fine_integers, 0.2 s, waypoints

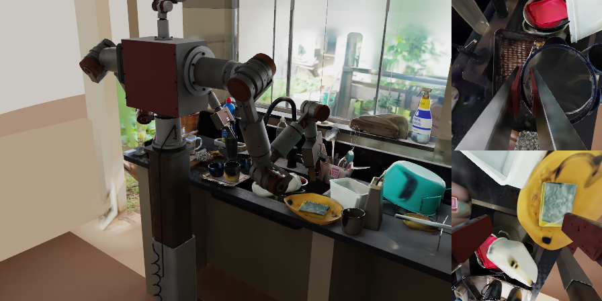R 411 -453 164, 20 -9 -97, -96 -23 -18, 83. L 570 104 168, 15 -51 -85, -95 -31 2, 8. Base. Camera -1129 -1171 867, 74 58 -34, 62 -79 0
41094,-45343,16416,-23911,19176,-3334,8340,57013,10359,16773,22078,-16006,6202,778,0,0,0

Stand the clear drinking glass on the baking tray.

41110,-45338,16433,-23894,19179,-3357,8400,54423,8857,16153,21028,-16864,6025,0,0,0,1
